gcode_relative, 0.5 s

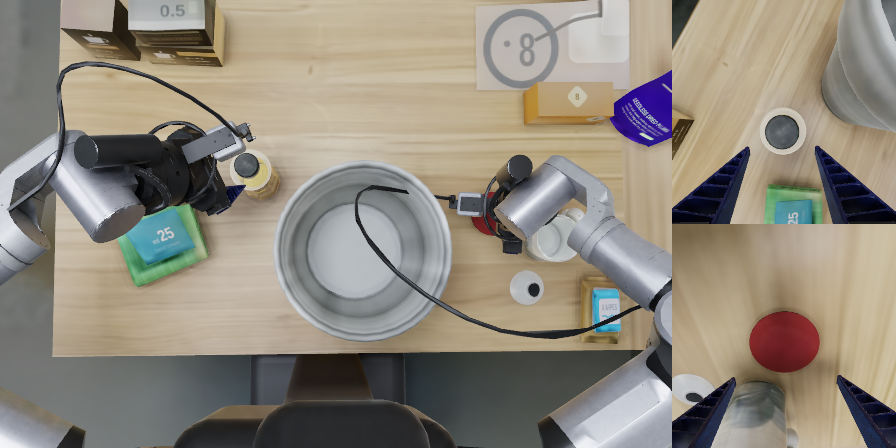R 357 -369 63, -1 -8 -100, 100 -10 0, 103. L 416 134 261, 22 -47 -86, -91 -42 0, 66. Camera 278 -12 1111, 5 -2 -100, -1 -100 2

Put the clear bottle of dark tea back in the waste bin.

T1 G91 G1 X16.1 Y-9.5 Z82.3 A0.0 B-0.1 C0.0 S103.4
T2 G91 G1 X6.9 Y-15.4 Z-29.1 A0.0 B0.0 C0.0 S26.3
